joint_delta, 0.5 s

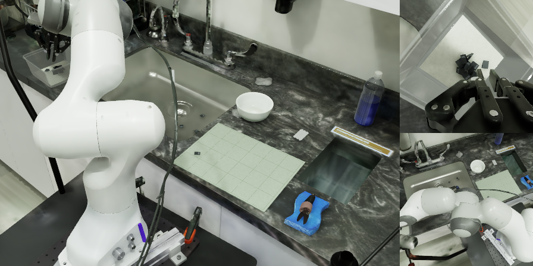R joints 42 57 23 -59 -3 113 25, 383 677 62, -25 15 -96, -49 83 26, 18. Camera -439 -544 830, 64 44 -63, 57 -82 1

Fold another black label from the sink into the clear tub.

R399382495390519470475536
